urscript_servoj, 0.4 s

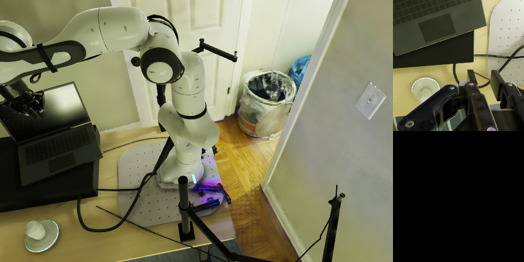R joints -136 -2 -49 -97 -3 87 -93, -506 63 382, 15 -1 -99, 99 -4 15, 21. Camera -94 -653 1073, 12 62 -78, 98 -19 0
servoj([-2.3775, -0.0350, -0.8579, -1.6891, -0.0511, 1.5123, -1.6152])
rq_move(191)

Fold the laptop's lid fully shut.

servoj([-2.4791, 0.0694, -0.9400, -1.6945, 0.0295, 1.7252, -1.8467])
rq_move(193)
